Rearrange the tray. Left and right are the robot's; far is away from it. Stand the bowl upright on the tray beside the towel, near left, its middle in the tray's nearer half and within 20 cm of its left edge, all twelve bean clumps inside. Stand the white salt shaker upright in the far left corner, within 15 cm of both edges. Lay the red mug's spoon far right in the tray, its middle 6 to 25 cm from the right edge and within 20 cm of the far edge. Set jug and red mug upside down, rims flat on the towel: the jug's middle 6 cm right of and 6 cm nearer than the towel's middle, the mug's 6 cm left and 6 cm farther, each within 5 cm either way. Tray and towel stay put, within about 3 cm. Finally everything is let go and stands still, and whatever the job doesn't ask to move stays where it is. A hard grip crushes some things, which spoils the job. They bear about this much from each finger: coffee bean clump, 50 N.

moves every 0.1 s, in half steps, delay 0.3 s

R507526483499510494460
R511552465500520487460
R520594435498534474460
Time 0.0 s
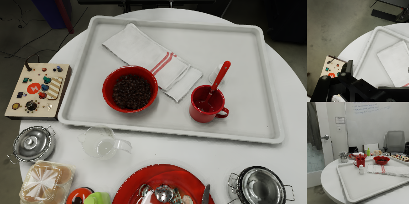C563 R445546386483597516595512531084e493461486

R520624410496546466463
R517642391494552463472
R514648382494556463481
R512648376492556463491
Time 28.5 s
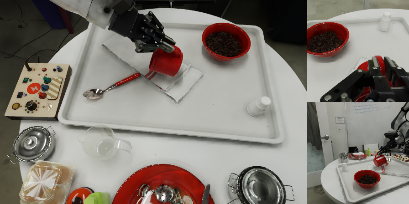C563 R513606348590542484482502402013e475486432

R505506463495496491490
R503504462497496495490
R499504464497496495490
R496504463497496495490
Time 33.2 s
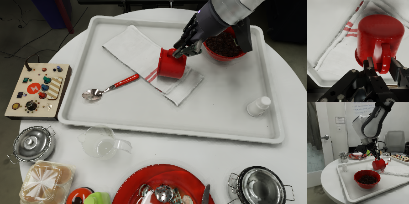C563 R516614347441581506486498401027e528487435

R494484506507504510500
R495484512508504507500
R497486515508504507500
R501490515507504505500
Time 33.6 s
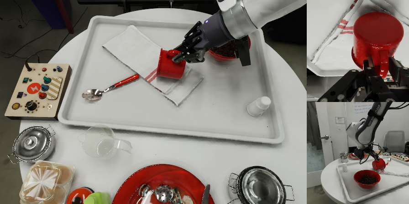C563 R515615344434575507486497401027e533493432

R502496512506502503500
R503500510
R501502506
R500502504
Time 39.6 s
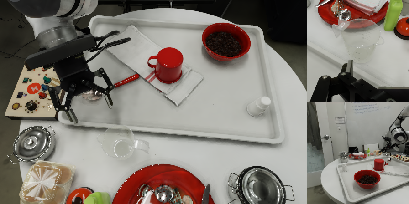C563 R463618294536559428410503457084e476503418

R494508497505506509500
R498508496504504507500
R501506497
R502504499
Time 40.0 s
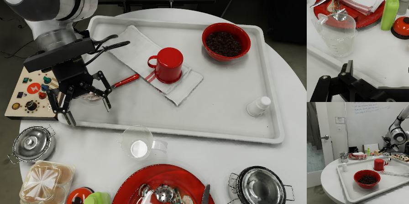C563 R461619294534560428409502459084e477504417

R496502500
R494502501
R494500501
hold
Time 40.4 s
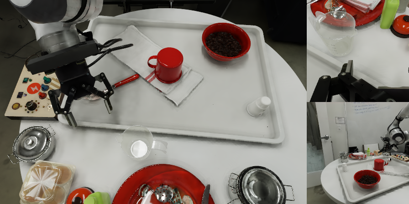C563 R462620293532562428408500460084e478505416

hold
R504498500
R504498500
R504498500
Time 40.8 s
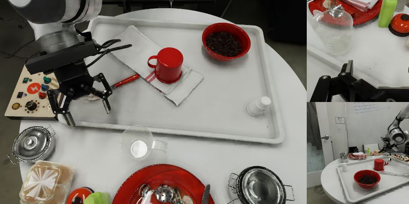C563 R461620293531562428408500460084e478505416

R504498500
R529496503
R550494505499502498500
R589492510498504501500
R619490519500504504500
R619492523503504505500
R605490528503502505500
R567492524503500505500
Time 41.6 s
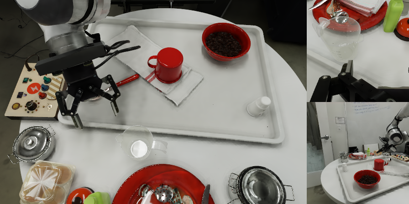C563 R471620291531560426407502463084e481505416

R534496518501500506500
R507496517501500506500
R493494517
R491494516
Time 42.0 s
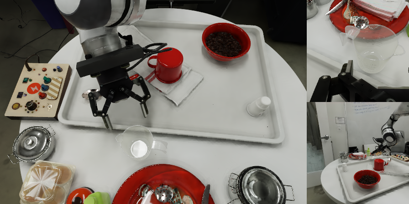C563 R486620291530561426407502465084e487504415

R492494515
R492492515
R493494517
R495492516
R499492514
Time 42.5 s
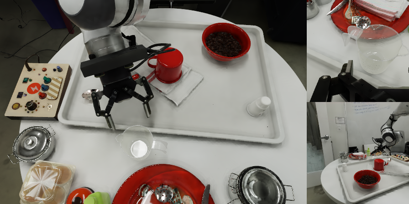C563 R486621291529561426406502465084e488504415

R499492512
R500494509
R502496504
hold
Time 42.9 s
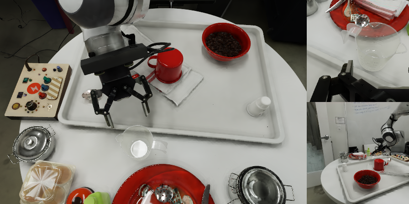C563 R485620293528562426406500465084e488503415

hold
hold
hold
hold
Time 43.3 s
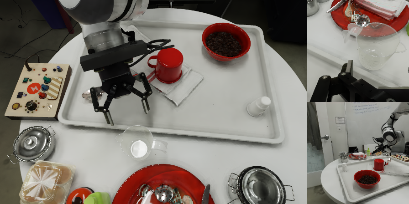C563 R486619293528562426406500465084e488503416

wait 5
R507522471500498500500
R518544443
R524560422500496500500
R529576410
R524570422
R519556433
R509536452
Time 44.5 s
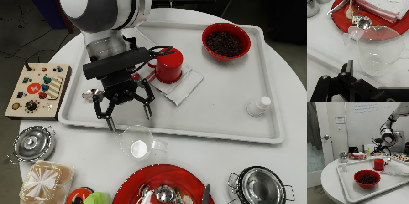C563 R488623287530561427407500462084e488508413

R502520465
R499510473
R498508479
R500510482
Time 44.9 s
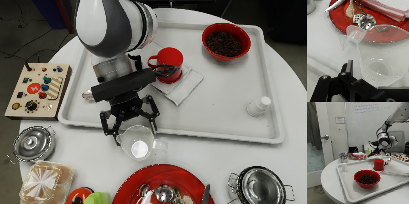C563 R491629282530561427407501462084e489516409

R501512486
R503512489503500501460
R504512491503500501460
R502506495501500502460
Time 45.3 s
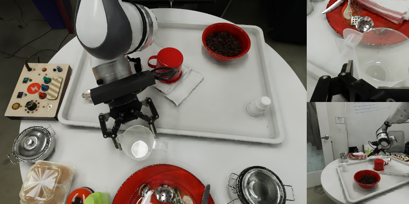C563 R490629280530561427407500463084e490518409

R499506498500500500460
R499476503500500500460
R497446504500500500460
R493418517508492503490
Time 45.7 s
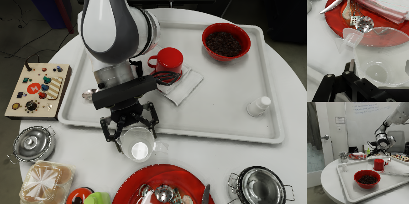C563 R491630279529562427407500463076e491519408

R492394531514486506490
R488404563526474511490
R488424592537462514490
R485448626548450522490
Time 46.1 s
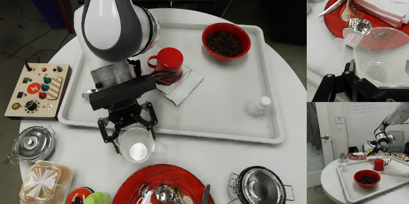C563 R489625277530564429408498460076e492516409

R477464650558442528490
R469474668561438538490
R465476677562434544490
R463484682558430551490
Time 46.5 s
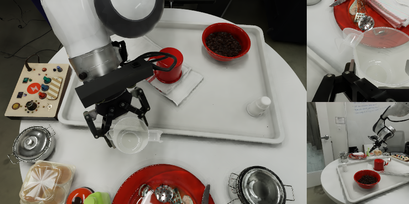C563 R485616285532581450420494440076e495507413

R462490685555428557490
R460500686547428563490
R459510687543426568490
R458520690535426570490
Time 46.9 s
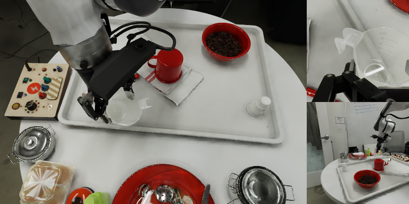C563 R477615304514598484449493414076e502500417

R455526689527424572490
R456536682518428565490
R458542678513436559490
R468552650511456537490
